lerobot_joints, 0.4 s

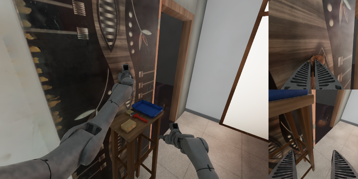R joints -67 0 0 -102 1 -55 0, 533 -225 -377, 77 2 -64, 0 -100 -2, 119. L joints 24 -4 23 -73 -15 26 35, 766 110 69, 99 16 1, 16 -99 0, 10. Base. Camera -113 24 266, 93 0 -37, 0 -100 0
{"right_j1.pos": -66.7, "right_j2.pos": 0.1, "right_j3.pos": 0.4, "right_j4.pos": -102.2, "right_j5.pos": 1.0, "right_j6.pos": -55.3, "right_j7.pos": 0.4, "right_grip.pos": 99, "left_j1.pos": 23.9, "left_j2.pos": -3.9, "left_j3.pos": 22.9, "left_j4.pos": -72.6, "left_j5.pos": -15.2, "left_j6.pos": 26.0, "left_j7.pos": 35.2, "left_grip.pos": 8, "forward.pos": 0.0, "left.pos": 0.0, "turn_left.pos": 0.0}

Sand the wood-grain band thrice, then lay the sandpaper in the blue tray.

{"right_j1.pos": -66.7, "right_j2.pos": 0.1, "right_j3.pos": 0.4, "right_j4.pos": -102.2, "right_j5.pos": 1.0, "right_j6.pos": -55.3, "right_j7.pos": 0.4, "right_grip.pos": 99, "left_j1.pos": 23.9, "left_j2.pos": -3.8, "left_j3.pos": 22.8, "left_j4.pos": -73.1, "left_j5.pos": -15.4, "left_j6.pos": 27.0, "left_j7.pos": 35.1, "left_grip.pos": 0, "forward.pos": 0.0, "left.pos": 0.3, "turn_left.pos": 0.0}
